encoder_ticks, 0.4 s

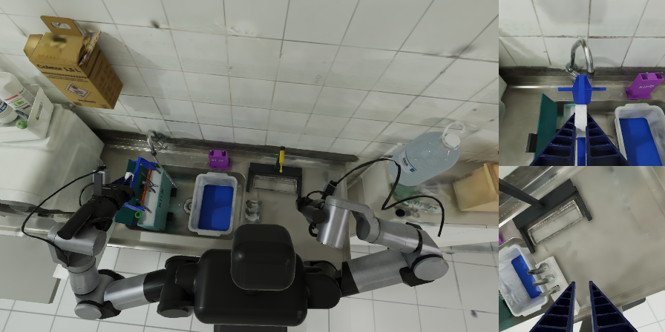R joints -117 -96 54 -137 -122 94 20, 246 -198 423, 36 1 -93, -51 -84 -20, 18. L joints 16 69 78 -124 94 87 81, 333 443 484, 85 -8 -53, -9 -100 1, 12. Camera 53 12 1326, 37 0 -93, 2 -100 1
719,952,2660,485,657,3112,2278,18,2230,2831,2939,637,3120,3041,2968,12

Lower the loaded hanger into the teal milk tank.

719,952,2660,485,657,3112,2278,18,2235,2833,2932,649,3105,3036,2969,0
